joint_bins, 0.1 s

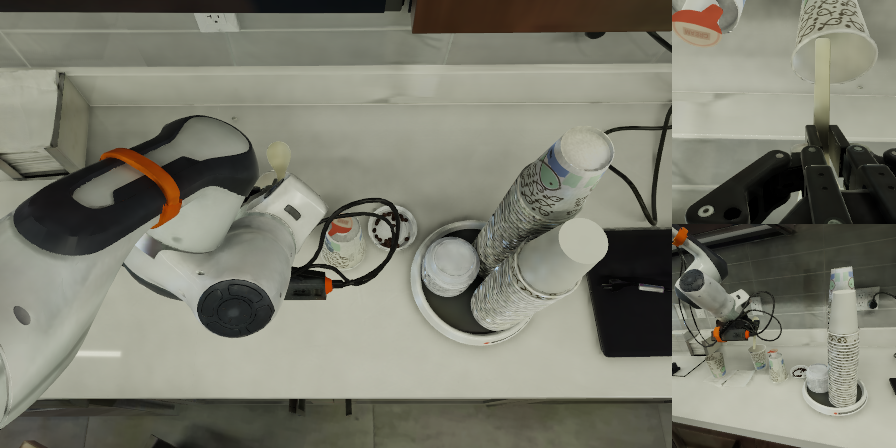R joints 44 9 -37 -133 110 165 -120, 606 51 217, 65 27 -71, -42 91 -4, 9. Camera 331 -176 953, 32 16 -93, 42 -91 -1

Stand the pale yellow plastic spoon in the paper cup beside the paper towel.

128 132 128 131 134 125 126 1
